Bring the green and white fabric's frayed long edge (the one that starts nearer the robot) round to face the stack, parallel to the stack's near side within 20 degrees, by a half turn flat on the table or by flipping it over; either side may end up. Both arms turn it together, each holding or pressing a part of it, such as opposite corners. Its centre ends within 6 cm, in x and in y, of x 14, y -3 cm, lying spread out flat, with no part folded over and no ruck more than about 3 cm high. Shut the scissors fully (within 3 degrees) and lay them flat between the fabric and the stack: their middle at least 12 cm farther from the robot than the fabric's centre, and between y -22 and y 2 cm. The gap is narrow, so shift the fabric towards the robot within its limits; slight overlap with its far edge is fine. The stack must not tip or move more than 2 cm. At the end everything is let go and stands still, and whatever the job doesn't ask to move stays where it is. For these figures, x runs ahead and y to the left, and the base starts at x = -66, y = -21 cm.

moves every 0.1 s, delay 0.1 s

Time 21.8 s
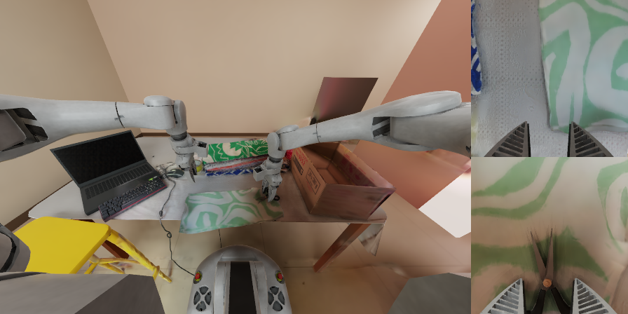C533 R543645370499600500465499594052e598531313 L447613372500599516501516401043e395509300 E500533

R508500503501495499500
R507500503501496500500
R507500503500496500500e502492500
R507500503500496500500e501491500
R502497505
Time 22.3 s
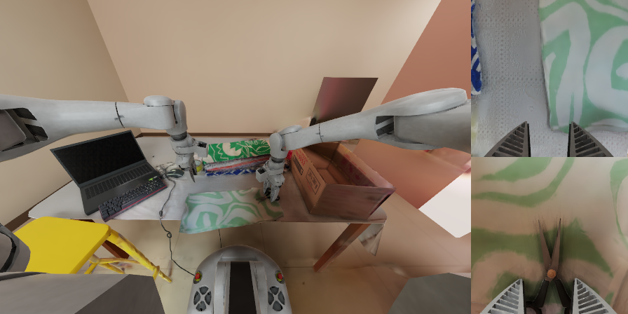C533 R546646371500600500458500591052e599530313 L447613372500599516501516401043e395509300 E500533

R501498502
hold
hold
hold
hold
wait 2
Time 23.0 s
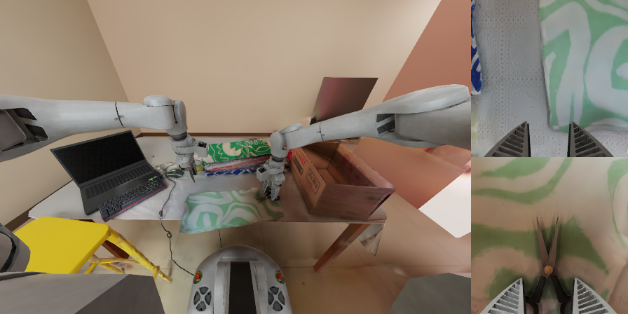C533 R547645372500600501457499590052e599528313 L447613372500599516501516401043e395509300 E500533

R500500500500500500492
R500500500500500500492
R500500500500500500484
R500500500500500500484
R500500500500500500484
R500500500500500500484
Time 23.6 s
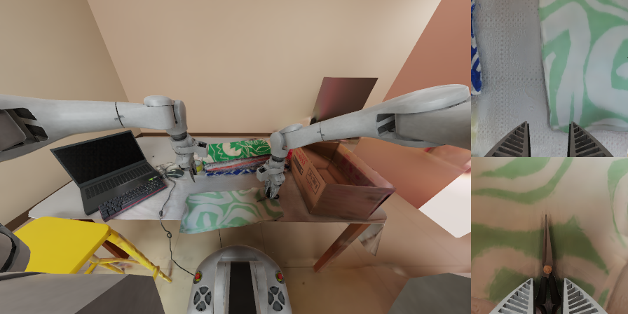C533 R547645372500600501457499590029e599528313 L447613372500599516501516401043e395509300 E500533

R500500500500500500484
R500500500500500500492
R500500500500500500492
R500500500500500500492
hold
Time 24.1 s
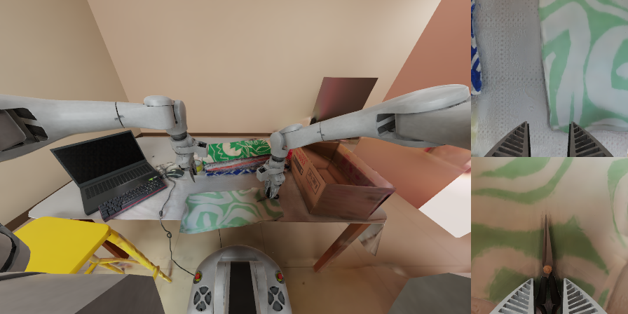C533 R547645372500600501457499590028e599528313 L447613372500599516501516401043e395509300 E500533

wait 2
R497480504
R495460508
R486467522503504500490
R480485530505508500490
R479495531504510500490
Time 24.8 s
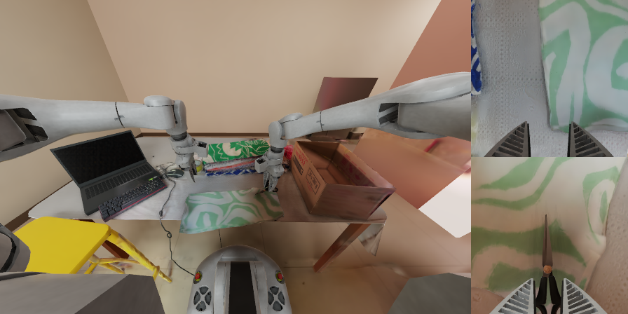C533 R543635377500600503460497592028e597524315 L447613372500599516501516401043e395509300 E500533

R486499519502506500490
R486501519502506500490
R481501525503508500490
R478501530504508500490e467507511
R484502519502505500490e477503507
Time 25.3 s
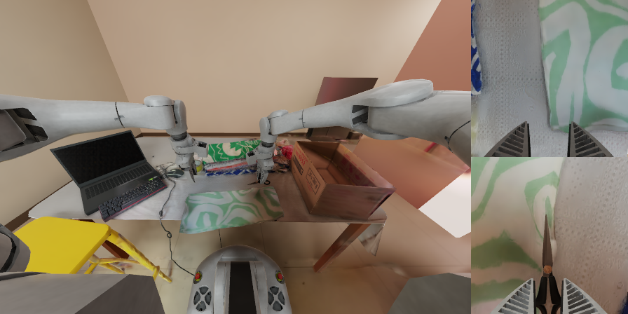C533 R535633390500600508473492596028e585527320 L447613372500599516501516401043e395509300 E500533

R486501520502506500490
R482502526503508501490
R478502527503508501490
R484503517502506500490
R488511511501504500490
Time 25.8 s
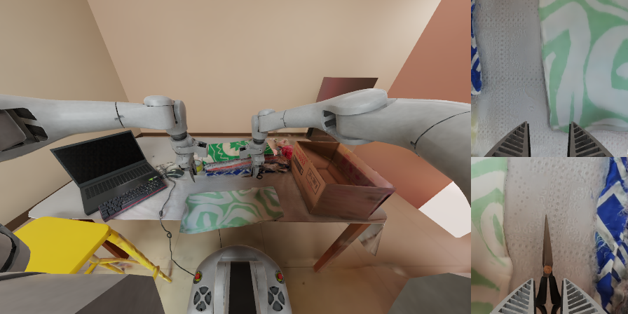C533 R527634402500599513484487598028e571532322 L447613372500599516501516401043e395509300 E500533

R491516509
R491518507500502500490
R492515505
R493512503500501500490
R495508502
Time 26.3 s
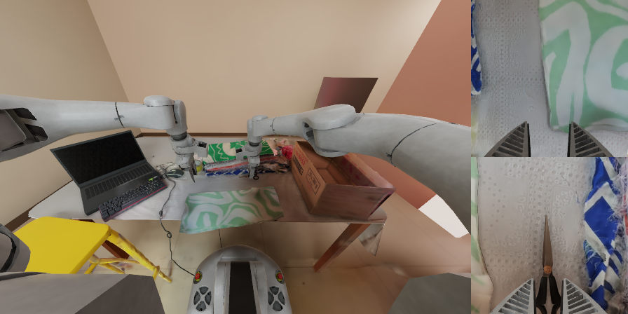C533 R523640407501599515488486598028e560539322 L448613372500599516501516401043e395509300 E500533

R497507500
R499507499e499502499
R499507499e500501500
R499504502
R498504502
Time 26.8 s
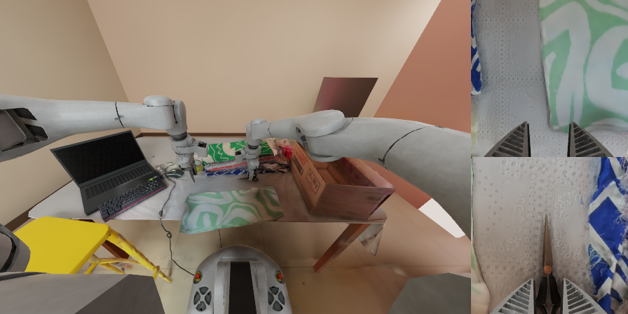C533 R523643407501599514489486598028e557542321 L448613372500599516501516401043e395509300 E500533

R499506499
R500506499e502503499
R501504499
hold
hold
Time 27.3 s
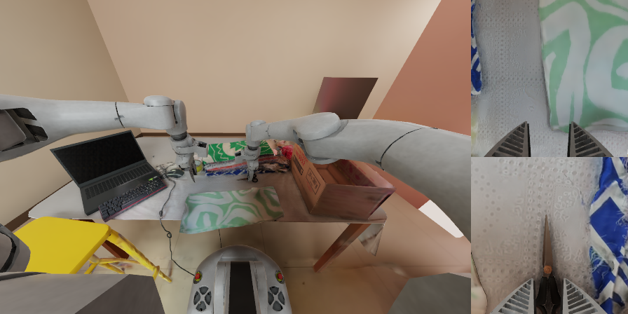C533 R522645407501599514488486598028e556543320 L448613372500599516501516401043e395509300 E500533

hold
hold
R501500501501501500516
R501500501501501500516
R501500500500500500512
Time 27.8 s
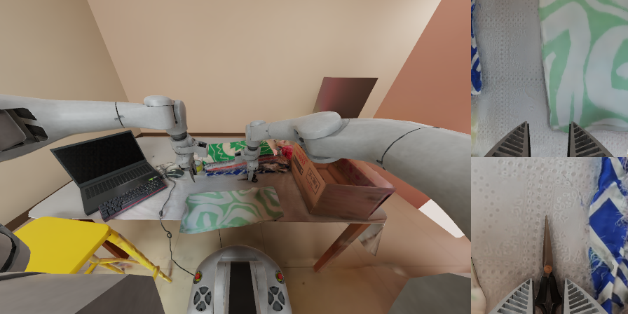C533 R522645407501599515489485598036e556542321 L448613372500599516501516401043e395509300 E500533

hold
R499501499
R499501498
hold
R503485499 L500515505500494501500
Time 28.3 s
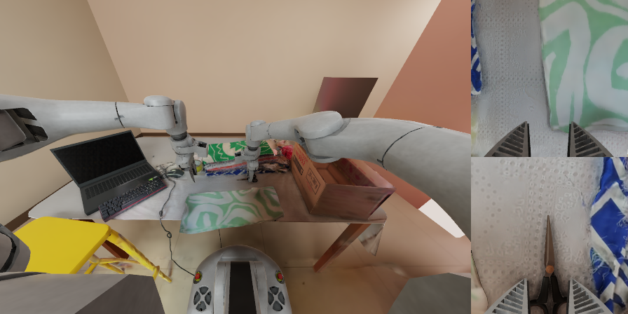C533 R522645407501599515488485598042e558541321 L448613372500599516501516401043e396509300 E500533

R504471498 L499529509501488501500
R505470499 L500530506500489501500
R514481491 L500524501499494500500e508505509
R523489482501499501500 L501519500e505501505
R528491479502499501500 L500513503
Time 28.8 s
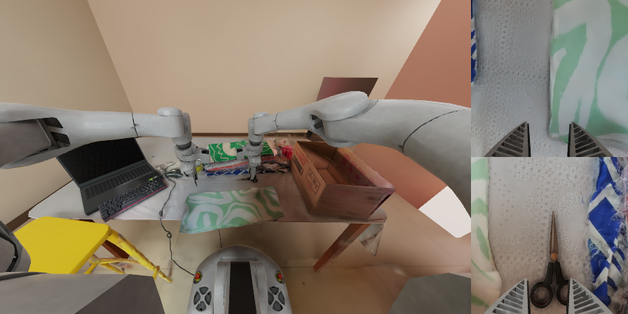C533 R525637403500599515488485598042e568531322 L447624375497599516514517402043e399514305 E500533

R530493479 L501514502
R528496478501499501500 L501516499
R524497481 L502514498
R518497486 L502510498
R514501489501500500500 L502511499
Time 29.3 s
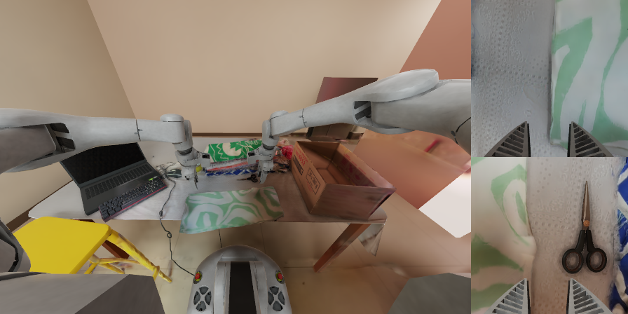C533 R537635393499599517486483597042e588523319 L446629376497599517515517403043e400516306 E500533

R511505491e517503493 L502513500
R510506491e514505494 L502513499
R507506492 L502511499e503501503
R506505494500499501500 L502509499e503499503
R506504496 L502504502
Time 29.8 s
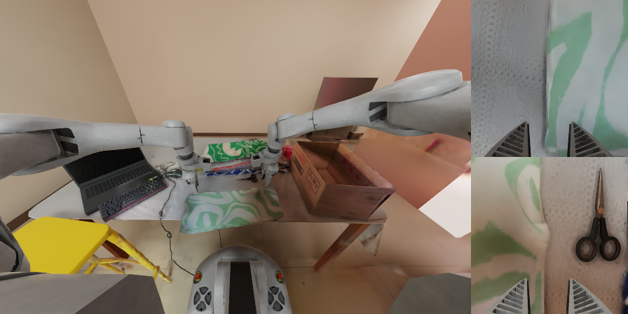C533 R542637389498598518486482597042e594523316 L447635375497599516515517402043e401518306 E500533

R504504496 L501504501
R503503496 L501506500
R503503496 L501507499
R503503496 L501507499
R502502498 L501505499
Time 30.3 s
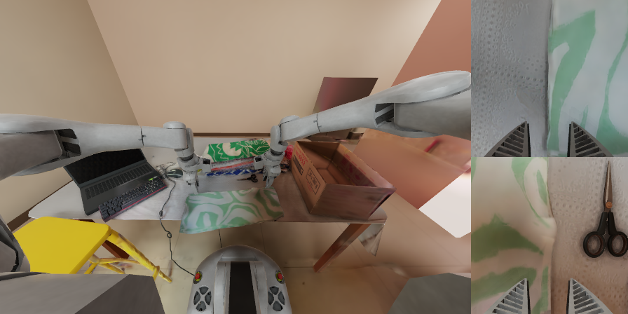C533 R544638387498598518486482597042e597523315 L447637376497599517515517403043e401519307 E500533

R502501499 L502503499
L502502499
L501501499
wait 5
R499505501 L501507499
R500509501501499500500 L502511499
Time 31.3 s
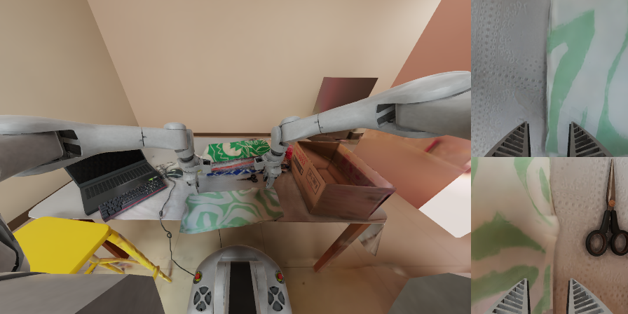C533 R545639387498598518485482597042e597524315 L447638376497599517515517403043e401520307 E500533

R500511500 L502511499
R500509498 L502508500
R500508499 L502506500
R500507499 L501505500
R500507499 L501505501
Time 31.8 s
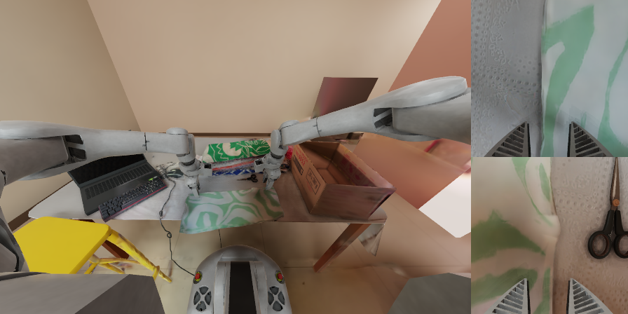C533 R545642388498598519484481597042e597525315 L447643375497599516514517402043e402522308 E500533

R500507499 L501505501
R500508499 L501505501
R500507499 L500504501
R500504499
R500502500
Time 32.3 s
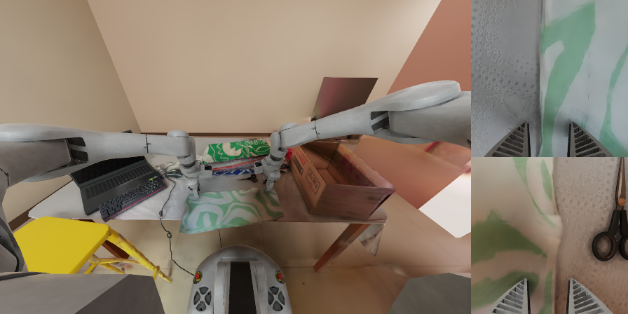C533 R545645388498598519484481597042e597527315 L447645375497599516514517402043e402523308 E500533

hold
hold
hold
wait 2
R500500499500499500460 L500500501501500500460
R500500499500499500460 L500500501501500500460
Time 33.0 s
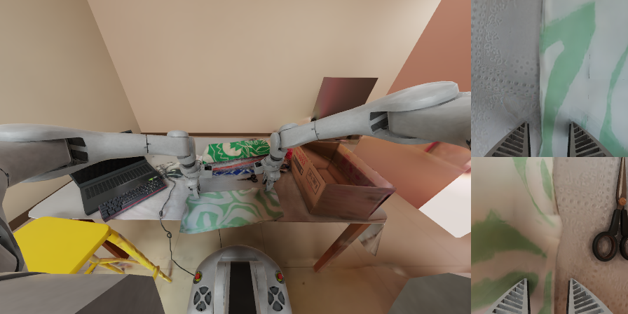C533 R545645388498598519484481597032e596527315 L448645375497599517514517403032e402524308 E500533

R500500499500500500478 L499500499500500500479
R500500500500500500493 L499499500500499500493
R500500501500500500493 L499499500500499500493
R501499501500500500493 L499499500500500500493
R500500500
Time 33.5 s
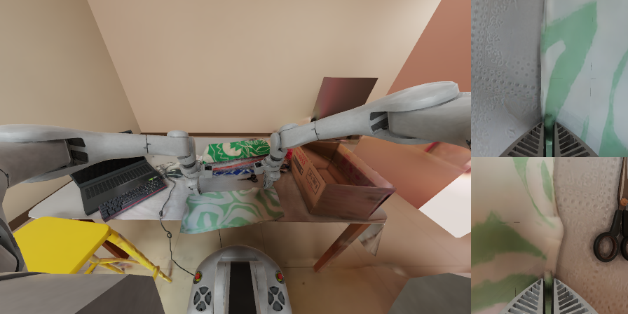C533 R545645387498598519484481597007e597527315 L448645375497598517515517403008e402523308 E500533

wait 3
R501482503501504500509 L499482515502503501509
R502464505502507500500 L498463529503507501500
R503451510503508500500 L499450537504507500500
R504449512502507500500 L500447535504506500500
R503446514502505500500 L501446530503504500500
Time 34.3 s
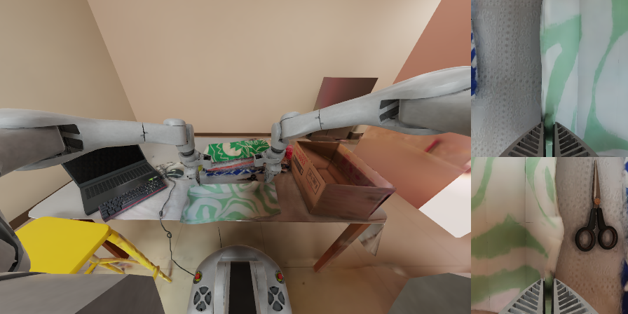C533 R545632389499598520491480598008e597521314 L447632384498598520507520402008e403516308 E500533

R502444516502503500500 L501444527502503500500
R501442517502503500500e498479499 L501443525502502500500
R500442517502503500500e496481500 L501443524502502500500
R502444514502502500500 L502442519502502500500
R502442513503501500500 L502440516503502500500e511463495
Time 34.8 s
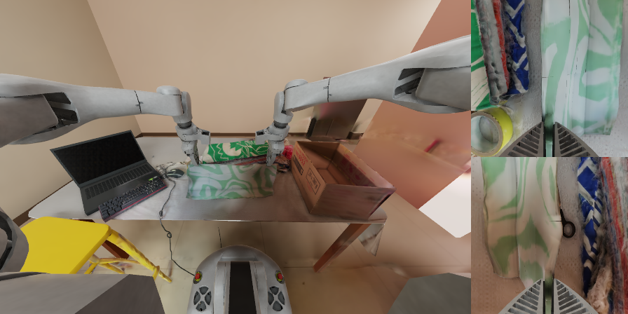C533 R545605395500598521496479598008e596510314 L447605395499598521502521402008e406503307 E500533

R500460507505500500500 L501460508505501500500e503470491
R500481501506500500500 L502476504507500500500
R500504486505500500500 L502502487505500500500
R499516476505501500500 L500518476504500500500
R499522471504501500500 L500525470504500500500
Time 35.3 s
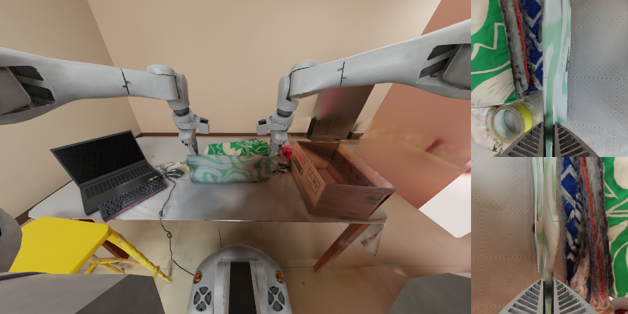C533 R546595394500596530497470595007e600504311 L448594395499596529501529404008e404494303 E500533

R500516481 L500518480
R500515479501500501500 L500517479501499499500e489504490
R500517474503500501500 L500519474503499499500e486506487
R500522467503500500500 L500519470504500500500
R500515479 L500513480
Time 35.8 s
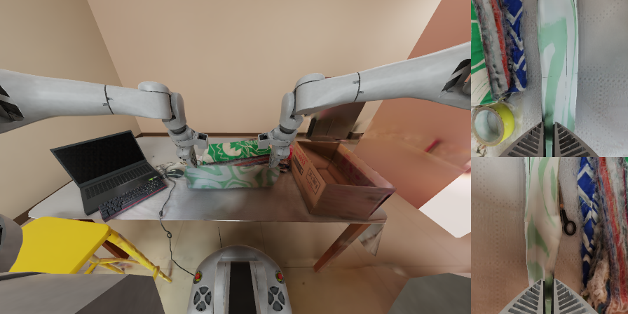C533 R545604382500594535497465594007e607510307 L447603383499594535501535406008e396499297 E500533

R501516479501500500500 L500517478501500500500
R500519475503500500500 L500521475503500499500
R500525468503500500500 L500526468502500499500
R501518478e505507496 L500518478
R502519477500501500500e504505496 L500518478501499500500
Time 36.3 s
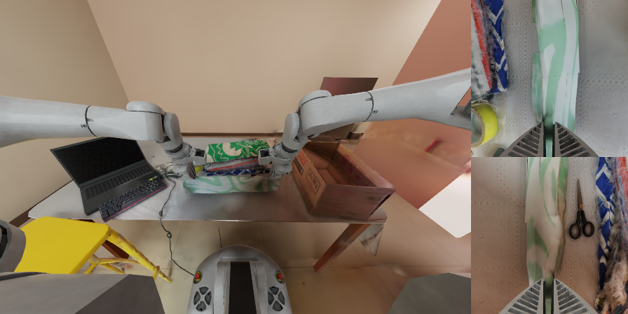C533 R545613370500592540497460592007e611518304 L447612372499592539501539408008e390505291 E500533

R499516479504500500500 L500521475503499500500
R500524471503500500500 L500527468502500500500
R501520476 L500518478
R502521477500500500500e502510497 L500519478501500500500
R500522476503500500500e502509497 L500523476503500500500
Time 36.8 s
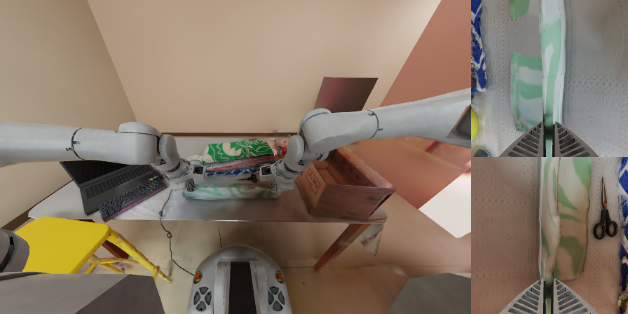C533 R545621360500590544497456590007e613526303 L447620361499590544501544410008e386512288 E500533

R499525471503499500500 L500529468502500500500e495516493
R497517481501499500495 L500520478e498507497
R500518479501500500495 L500515482501500500500
R500517481503500500500e499506499 L500516482503500500500
R500520476501500500500e499501501 L500520476502500500500
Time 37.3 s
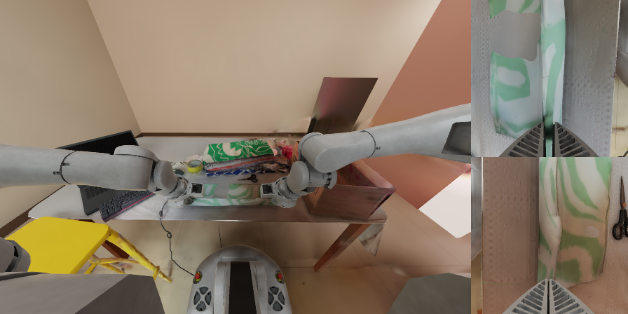C533 R546631350501588548497452588000e614532301 L447630352499587548501548413008e385518286 E500533

R496510487503500501500 L500516480
R496508490502499501509 L500511486
R498510487 L501508491501500500500
R499508490501500500500e495491506 L501507492
R499507491e494486509 L501507491501500500500
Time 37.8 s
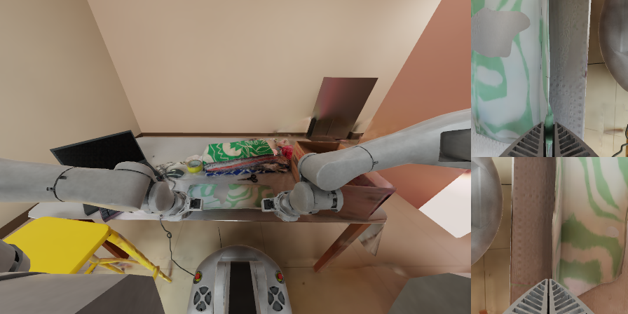C533 R546638342500586550497450586000e613534301 L447636344499586551501551414008e384521285 E500533

R496499501 L501506492
R497501500 L501505493
R499503496e495489506 L501505495e503495505
R500505494e494485508 L501505494e503493506
R498499501 L503498504
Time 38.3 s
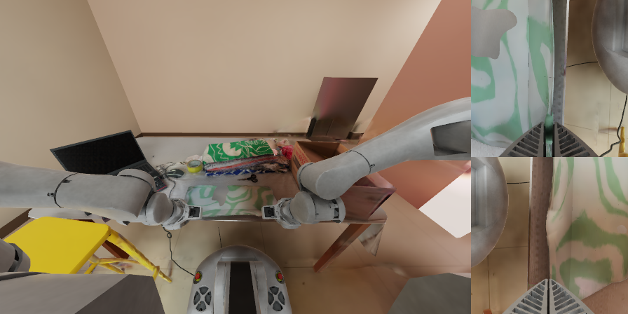C533 R546640339501586550497450586000e611530304 L447640340498586550501550414008e384522286 E500533

R498499502502500500500 L502499502
L502501499
R500502498e497493503 L502500501
R500502498e498492502
R498498502
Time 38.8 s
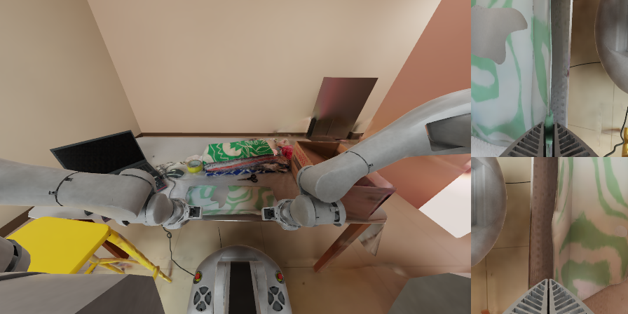C533 R545640339501586552497448585000e610527305 L447639340499586551501551414008e385522287 E500533

hold
hold
hold
hold
hold
hold
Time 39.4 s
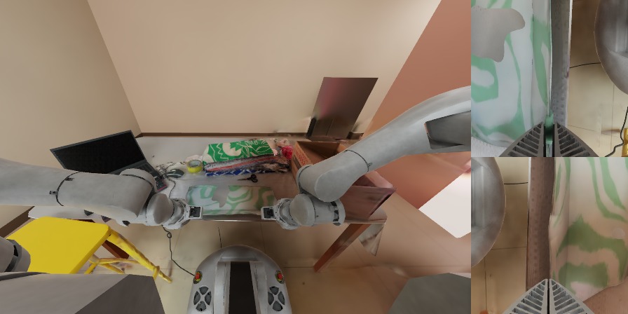C533 R545640339501585552497448585000e609526306 L447640340499586551501551414008e385522287 E500533

hold
R500500500500500500540 L500500500501500500540
R500500500500500500540 L500500500501500500540
R500500499500500500537 L500500498500500500529
R500500499500500500518 L500499500500500500511
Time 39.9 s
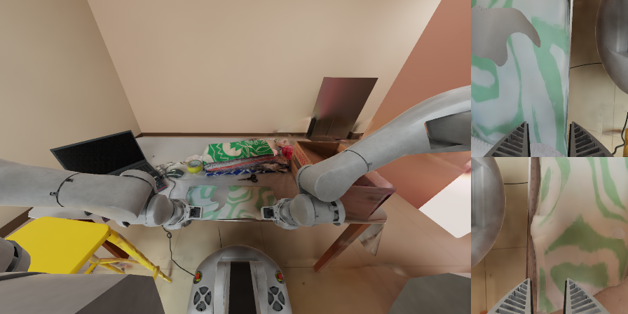C533 R545640339501585552497448585040e609526306 L447640340499586552501552414046e385522287 E500533

R500500500500500500509 L499500500500500500505
hold
hold
hold
hold
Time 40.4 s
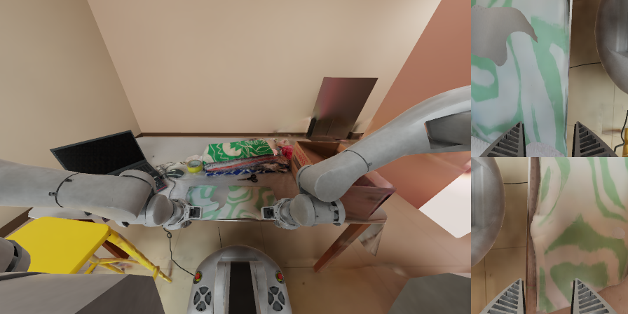C533 R545640339501585552497448585053e609526306 L447640340499586552501552414053e385521287 E500533

R500488492496500500500 L501487492497500500500
R500475484493500500500 L501474484493500500500
R499462493494499501500 L498463492493500500500
R500459500494499500500e504453491 L498456505494500500500
R501472506e500465496 L500468511
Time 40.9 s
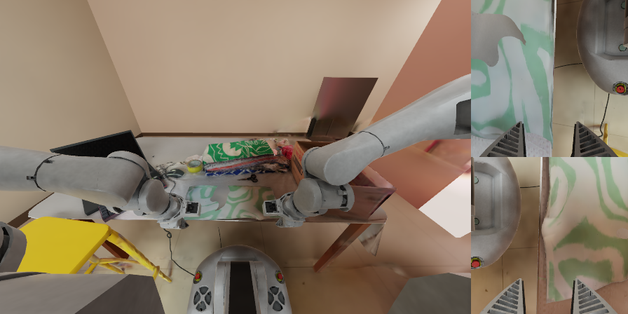C533 R545631333500591542497458591053e611518304 L447631333499591541501541409053e384513284 E500533

R500486509 L500485510
R500498502 L499498501
hold
hold
hold
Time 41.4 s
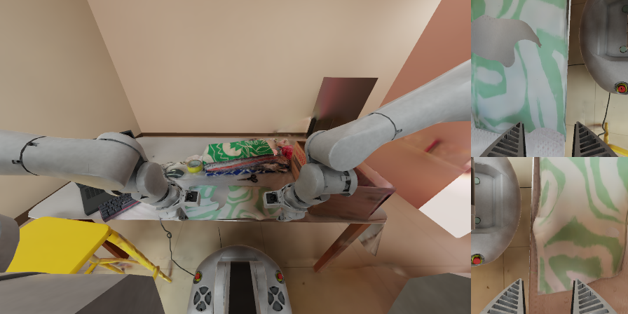C533 R545626335500591542497458591053e611510303 L447625336500591541501541409053e384507282 E500533

hold
hold
hold
hold
hold
